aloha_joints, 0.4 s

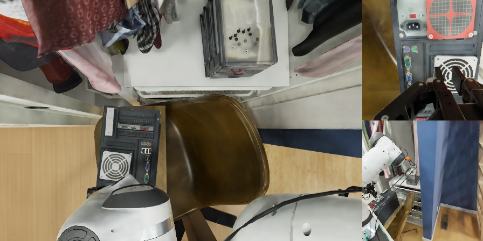R joints -17 53 65 -146 -89 131 107, 178 350 -8, 3 -2 -100, -26 97 -3, 21. Camera 372 317 731, 5 -7 -100, 37 -93 8
[-0.294, 0.929, 1.132, -2.551, -1.553, 2.284, 1.860, 0.24]

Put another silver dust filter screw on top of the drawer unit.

[-0.115, 1.047, 1.042, -2.467, -1.631, 2.280, 1.957, 0.23]
